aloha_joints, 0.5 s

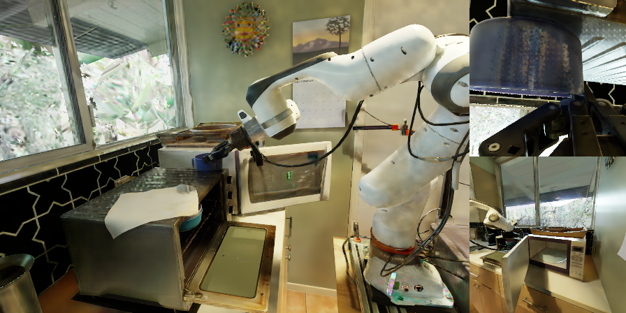R joints -45 -33 47 -141 105 149 -100, 589 63 307, 84 29 -46, -36 93 -7, 5. Camera 214 749 498, 35 -91 -24, -93 -35 -5
[-0.794, -0.573, 0.818, -2.453, 1.840, 2.605, -1.741, 0.06]

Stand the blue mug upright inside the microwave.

[-0.669, -0.863, 0.604, -2.591, 1.591, 2.454, -1.465, 0.00]
